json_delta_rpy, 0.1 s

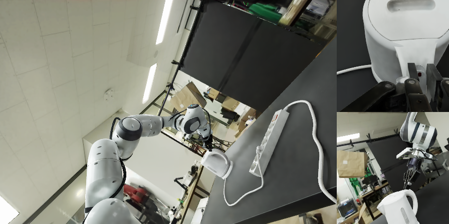R 701 318 179, 1 76 -65, 100 -2 -1, 16. Camera -46 -571 345, 68 71 17, 46 -23 -86

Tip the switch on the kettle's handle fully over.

{"arm": {"grip": 0.00}}
